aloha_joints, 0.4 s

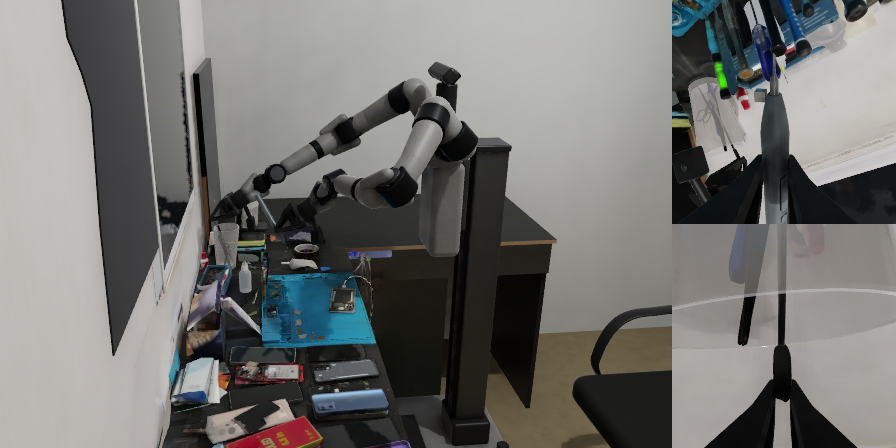R joints -53 25 -61 -55 -94 -6 -22, 684 -208 174, 82 -5 -57, 12 99 10, 9. L joints -47 40 -70 -120 -116 -35 -53, 473 -8 200, 79 -15 -60, 44 82 37, 15. Camera 499 1796 872, -10 -93 -34, -99 11 0
[-0.814, 0.690, -1.213, -2.086, -2.026, -0.619, -0.931, 0.16, -0.929, 0.441, -1.059, -0.967, -1.634, -0.098, -0.384, 0.10]

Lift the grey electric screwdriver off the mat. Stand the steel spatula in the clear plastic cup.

[-0.814, 0.690, -1.213, -2.086, -2.026, -0.619, -0.931, 0.00, -0.906, 0.406, -1.047, -0.914, -1.666, -0.086, -0.361, 0.24]
